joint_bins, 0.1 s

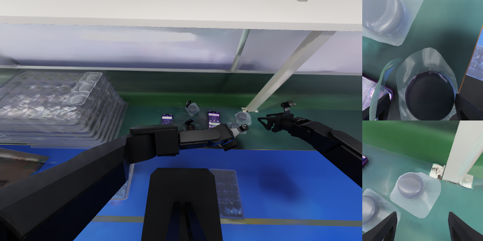R joints 8 60 11 -91 -54 13 23, 505 -423 110, 72 26 -65, 34 -94 0, 56. L joints 36 6 -86 77 35 13 -59, 407 -224 38, 18 -44 -88, -94 -35 -2, 71. Torso joints 40. Base. Camera 218 26 569, 49 0 -87, 1 -100 1

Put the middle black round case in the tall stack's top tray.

128 128 128 128 128 128 128 148 128 128 128 126 128 127 129 183 128 128 128 128
